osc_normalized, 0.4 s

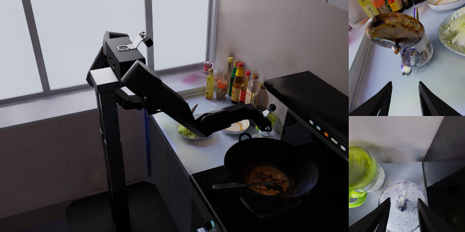R 788 -225 116, 67 -6 -74, -9 -100 0, 39. L 357 208 89, 88 5 -47, -13 -93 -35, 39. Base. Camera -254 -1466 1246, 31 76 -56, 93 -38 0

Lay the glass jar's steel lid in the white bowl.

[0.002, 0.002, 0.003, 0.000, 0.000, 0.000, 1.00, 0.000, 0.000, 0.000, 0.000, 0.000, 0.000, 0.19, 0.000, 0.000, 0.000]
